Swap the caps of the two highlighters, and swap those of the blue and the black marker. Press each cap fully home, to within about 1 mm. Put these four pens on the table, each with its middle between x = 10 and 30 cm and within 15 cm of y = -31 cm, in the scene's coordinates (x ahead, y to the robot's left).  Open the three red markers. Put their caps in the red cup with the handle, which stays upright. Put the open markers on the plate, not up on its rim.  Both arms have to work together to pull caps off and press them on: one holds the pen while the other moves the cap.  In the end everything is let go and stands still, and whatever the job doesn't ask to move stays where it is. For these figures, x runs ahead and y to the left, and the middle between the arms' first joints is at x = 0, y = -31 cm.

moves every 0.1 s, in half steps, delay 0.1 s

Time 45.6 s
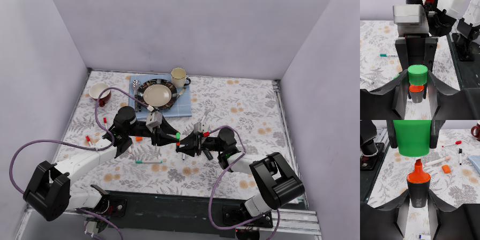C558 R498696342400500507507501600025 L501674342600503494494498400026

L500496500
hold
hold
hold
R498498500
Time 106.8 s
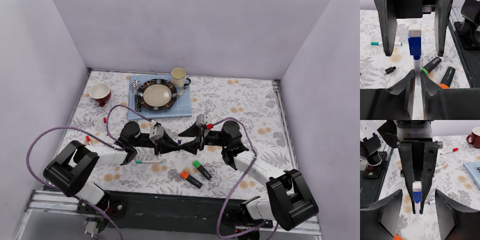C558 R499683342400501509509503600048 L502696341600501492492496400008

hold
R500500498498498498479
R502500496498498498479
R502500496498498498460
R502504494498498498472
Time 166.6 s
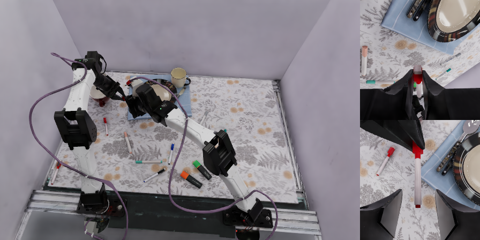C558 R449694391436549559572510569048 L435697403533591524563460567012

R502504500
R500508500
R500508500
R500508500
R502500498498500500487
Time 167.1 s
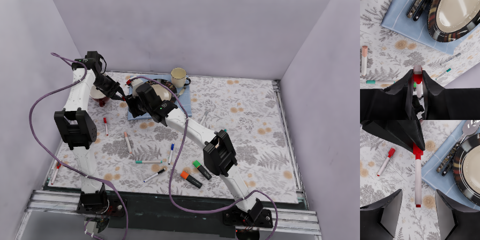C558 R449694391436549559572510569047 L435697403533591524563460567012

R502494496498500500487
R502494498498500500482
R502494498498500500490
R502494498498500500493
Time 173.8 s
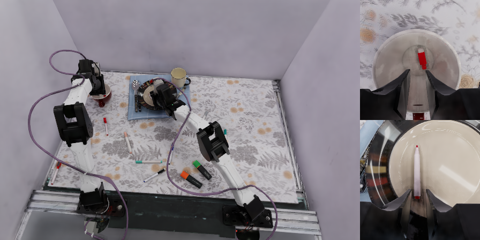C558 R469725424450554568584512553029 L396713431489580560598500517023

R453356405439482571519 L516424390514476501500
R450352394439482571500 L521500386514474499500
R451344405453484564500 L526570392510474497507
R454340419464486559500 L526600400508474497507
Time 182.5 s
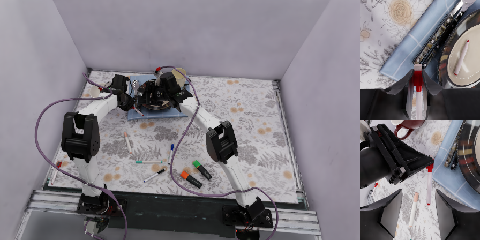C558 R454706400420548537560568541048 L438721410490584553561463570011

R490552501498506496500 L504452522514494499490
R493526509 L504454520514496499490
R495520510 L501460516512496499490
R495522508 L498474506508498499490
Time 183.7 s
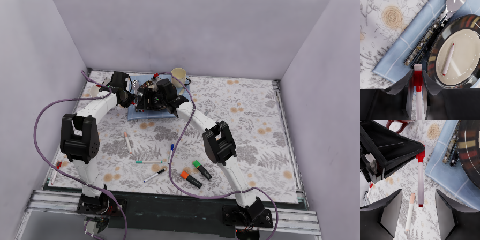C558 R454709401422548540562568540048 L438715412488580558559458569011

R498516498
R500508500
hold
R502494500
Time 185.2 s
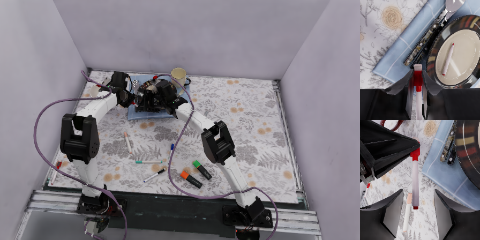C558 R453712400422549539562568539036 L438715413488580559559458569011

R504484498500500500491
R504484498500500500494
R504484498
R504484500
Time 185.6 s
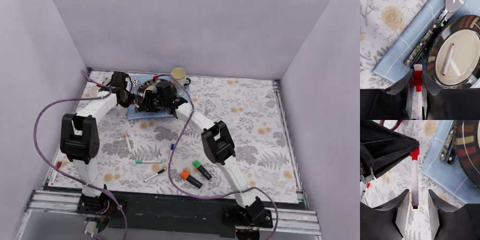C558 R454713400422550539563567539027 L438715413488580559559458569011

R502482500
R502482500504500502473
R500480500504500502473
R500482502504500502484
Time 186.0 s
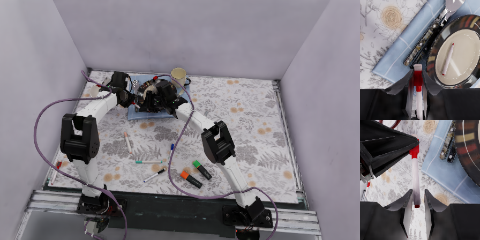C558 R453712399422550539563568538008 L439715413489580559559458569011

R500490502504500502492 L496502496
R500490500502500502492 L496502496
R500490500502500502492 L496502496
R500494494500496500492 L481498508504494506490
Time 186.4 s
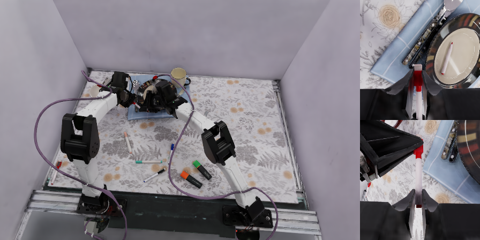C558 R453712399423550539563568538008 L439715413490580559559457568011

R501498488496494500492 L463492519509488509490
R503502482492494499492 L452488528511486513490
R504504476490492497492 L444486534515482517490
R506506471488490497492 L437482539517480517490
R506508467486490497492 L429482546519476519490
R505510465484490497492 L423480548522474520490
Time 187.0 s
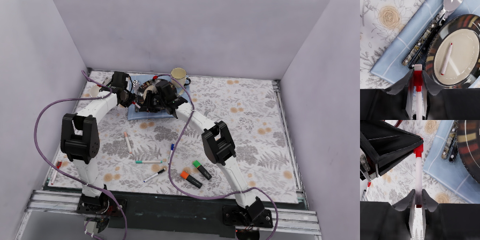C558 R454711399423550538563567539008 L438715414487579560559457569011

R507512463482488495492 L418478552522474520490
R523506482491490491492 L415466543514486521490
R538504503501494486492 L428456524502504520490
R562506555528500470492 L411444515484532533490
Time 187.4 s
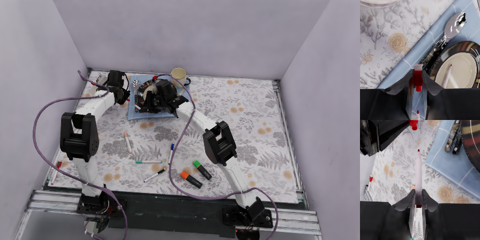C558 R456711396424554534564566539008 L426710421476573564558458570011

R580502604555508458492 L386442503465556547490
R581504638573512452492 L361446517462564553490
R578532649576514448492 L352456527462564555490
R565566643570516448492 L380522529464558549490
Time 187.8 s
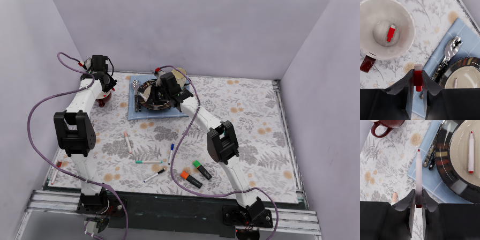C558 R465702411432551554574542553008 L407697428473572564577477559011

R555598644568518451492 L414582527463554541490
R543630617555516456492 L459628511466540527490
R535638594545514462492 L483634511477528516490
R527628560530510474492 L497600510490518507490
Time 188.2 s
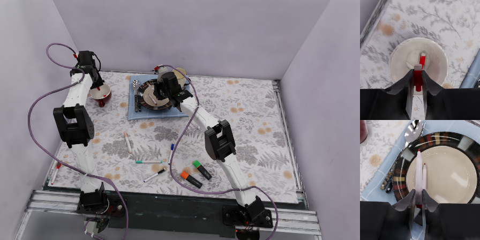C558 R471711426445544571582510557008 L394712432472578556589499546011

R519626539517508483492 L497574512498512502490
R514616523507504489492 L499552514502508500490
R509610515501504492492 L503546512502506500490
R509600509498502494492 L504540504
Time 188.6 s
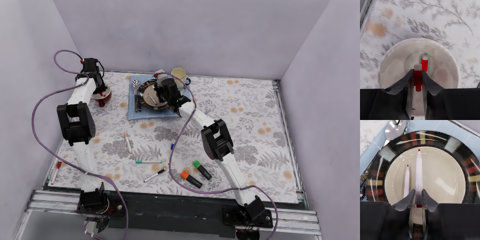C558 R472719430449541576583501556008 L394721433473578557591501542011

R509590509496504494492 L504532502
R509584507494502494492 L504524500
R508584505494502494492 L504520500
R508584505494502494492 L504520496
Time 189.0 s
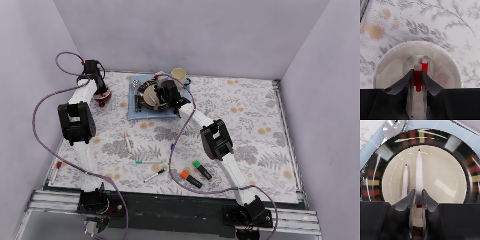C558 R472720430449540576583500556008 L394722434473577558591501542011

R508582505494502494492 L506522496
R508582503493502492492 L506522494
R510580503491502493492 L506518494
R510560501494502494492 L504510498
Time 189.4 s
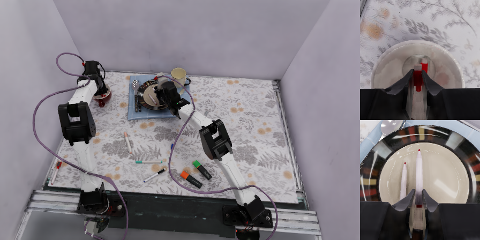C558 R472727430450542575583500556008 L395724433473578557591501541011

R508528501
R506508502
R506508500
R504508498
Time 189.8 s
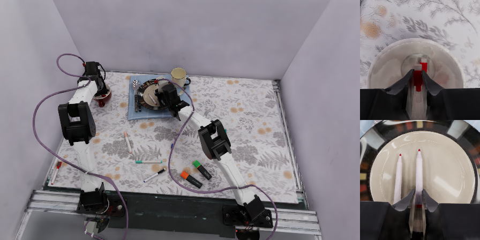C558 R473729431450542576583500555008 L395724433474578557591500541011

R502508498
R502508498
R502508498
R502508498
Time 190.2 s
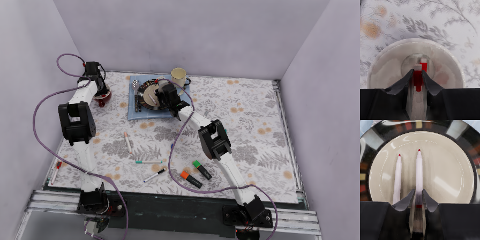C558 R473729431450542576583500555008 L395724433474578557591500541011

R502508498
R502508498
R502508498
R502508498
R502506498
R502506498498500498514 L500498500500500500514
R502506498498500498513 L500498500498500500513
R502504498498502498512 L500496500500500500511
R502502498 L500494498
R504486496494502496500 L501470490496500500500
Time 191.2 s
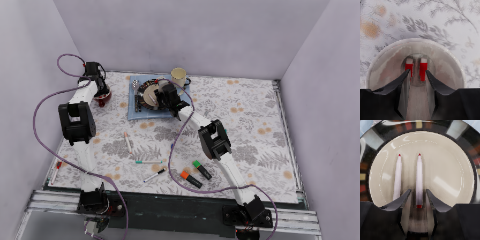C558 R473729431450542576583500555020 L395725433474578557591500541022

R505470492492502495500 L504450480494500498500
R497422482494500496500 L511400465490502499500
R488378475 L515356455488504499500
R464352447500498500524 L500344426484514501500
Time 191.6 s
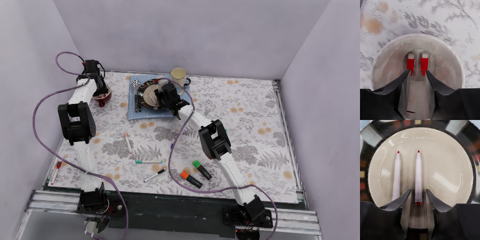C558 R474730430453548574584499554020 L395719431475581553591502541022

R442328418502496502524 L486352395482524503500
R418310394508494505517 L468412346470530504500
R398308375511490511500 L452456321464530505500
R395328366509490511500 L439502308460528505500
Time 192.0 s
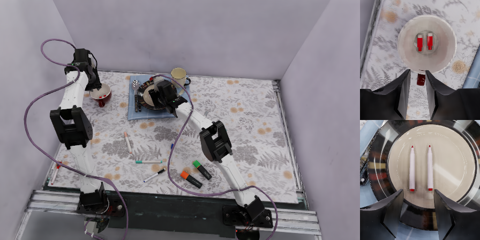C558 R465714415453553571582497557044 L391702412479586547595508529022

R406352369507492510500 L440524314460530503500
R423376390505496510500 L446532324462532503500
R439388404505496510500 L449528329464534503500
R457396431507498512500 L451526333466534503500
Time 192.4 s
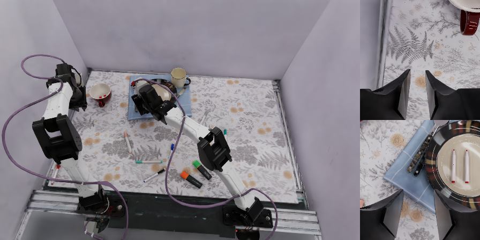C558 R454707400450554568579496561044 L381709389482593532598513517022

R468394452509500513500 L449524333466534503500
R480394473509502517500 L449528331466534503500
R485394483511502519500 L451532331464534503500
R485390489511500519500 L451540333466532503500
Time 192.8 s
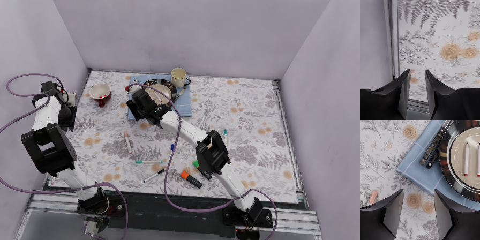C558 R452707395452557567579495561044 L371716361484598515599516501022

R483388489514500521500 L452546339466530503500
R483388489514500521500 L460550365472522502500
R481388489514500521500 L466550396480518504500
R481394489513498519500 L479540435488514503500
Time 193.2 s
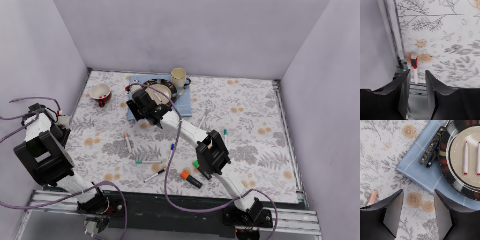C558 R452704395451556567579496561044 L365724342487599503599513492022

R483414491511498515500 L491530459492510503500
R488448497509498511500 L494512480498506504500
R494484502 L499502486
R498512506 L501498486
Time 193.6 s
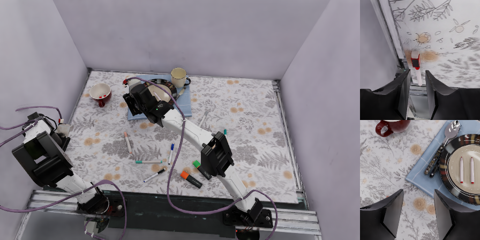C558 R450690394446547570579499561044 L364728339486599502598514487022

R500524504 L503496486
R500526504 L505496484
R500526502 L507496483
R502526502 L507496483
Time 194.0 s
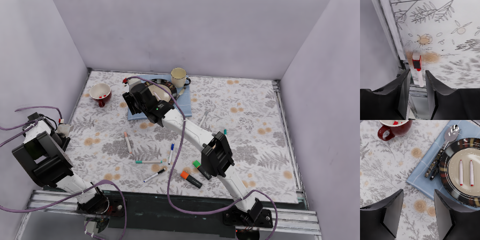C558 R450690394446546570579499561044 L364728338486599502598514487022

R502526502496500494500 L503494490
R502520502 L504496494
R500516502 L504500494
R500516502 L506502496
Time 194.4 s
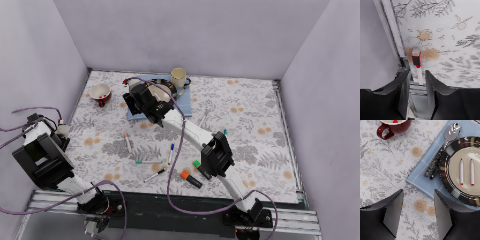C558 R450691394446547570579499561044 L364728337485599502598515487022

R500514500 L506502496
R502506500 L504502496
L504502498
R500494500
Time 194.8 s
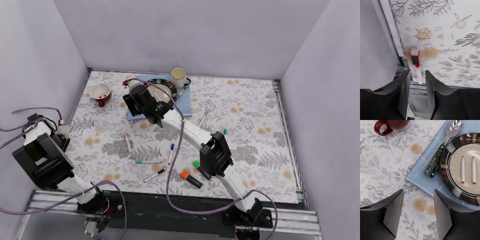C558 R450694394447549570579498561044 L364728337486599501598514487022

hold
hold
R500504500
R500504500
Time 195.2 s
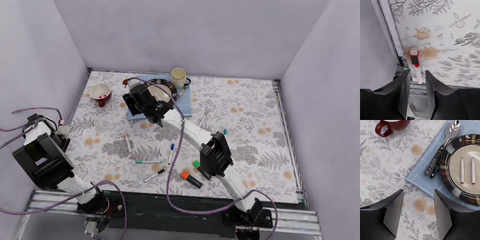C558 R450693394447548570579499561044 L364728337486599501598514487022

hold
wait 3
L490506501500488500500
L478510502500476500500
L478518504500478500500
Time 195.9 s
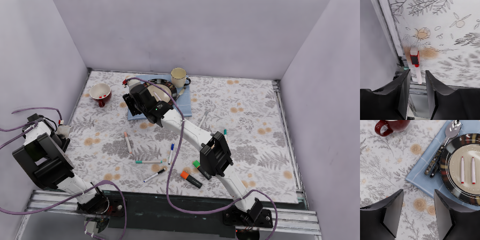C558 R450693394447549570579498561044 L364729336487599500599513491022

L480524506500482500500
L481524513502490504500
L481524517504492506500
L483526515504494506500
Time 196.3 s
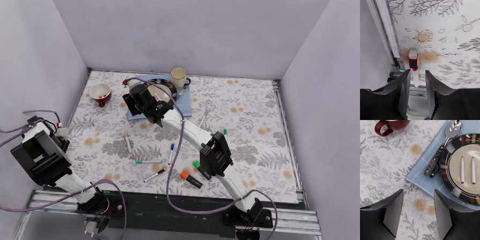C558 R450693394447549570579498561044 L363732336487599498599513494022

L487528513504494504500
L489524509504496504500
L491518509504496502500
L491512509
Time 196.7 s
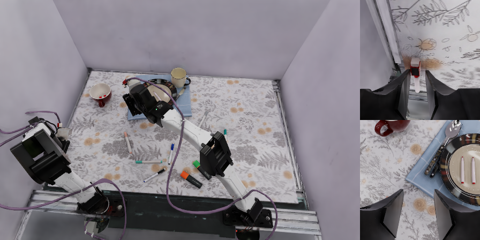C558 R450693394447549570579498561044 L363734336487599498599513495022

L491510509
L490510507
L490510507
L492508507
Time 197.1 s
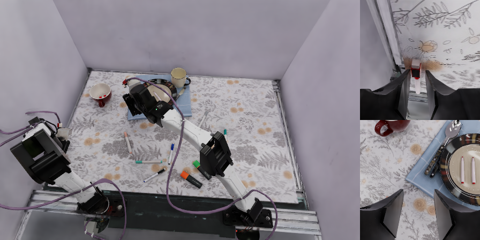C558 R450693394447549570579498561044 L362735336486599499599514495022

L494504506
L494504504
L494504504
L494504504
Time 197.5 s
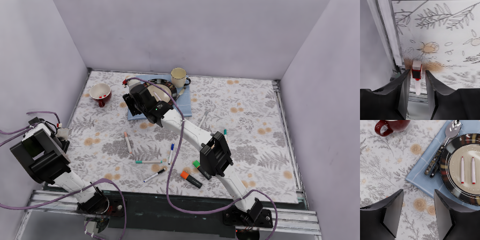C558 R450693394447549570579498561044 L362735336486599499599514496022

L494502504
L494502504
L494502504
L494502504
L494502504
L494502504
L494502504500500502477
L494502504500500502477
